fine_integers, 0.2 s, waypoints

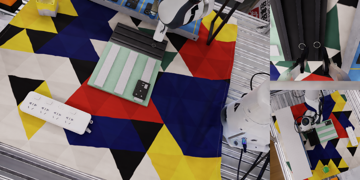R 377 -249 41, 0 0 -100, 1 -100 0, 28. Camera 399 423 743, -1 -49 -87, -94 -30 18
37671,-24891,4122,-31389,-130,-50,2768

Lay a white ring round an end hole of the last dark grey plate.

38334,-25417,2769,-31436,-144,8,2694
